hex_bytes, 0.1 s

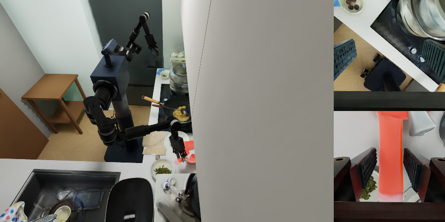R 105 1084 565, 22 94 -27, 71 -35 -61, 38. L -115 772 1561, 29 96 -4, 60 -21 -77, 84. Camera 1159, 0 72 70, 100 0 0

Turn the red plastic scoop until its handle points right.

80883A8187FB82C7739D2800800800800800800005
